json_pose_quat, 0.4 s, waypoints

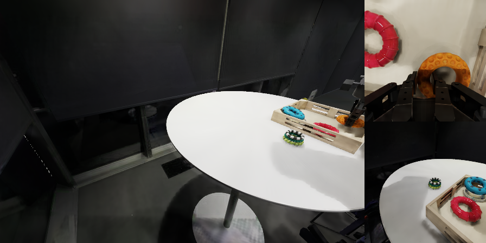R 386 -330 48, 0 -1 -100, 17 -98 1, 24. Camera 278 551 364, 76 -43 -50, -50 -87 -2
{"arm": {"position": [0.386, -0.330, 0.048], "rotation": [0.007, 0.996, 0.087, 0.001], "gripper": 0.024}}

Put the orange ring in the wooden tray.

{"arm": {"position": [0.386, -0.329, 0.044], "rotation": [0.004, 0.996, 0.087, 0.001], "gripper": 0.000}}
